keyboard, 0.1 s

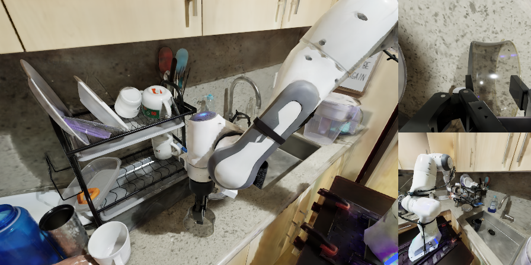R -2 553 397, -3 100 -9, -21 -9 -97, 46. Camera 633, -1 52 86, 100 2 0

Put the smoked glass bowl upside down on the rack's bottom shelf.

> a8 r16 w9 i6 q3 x40
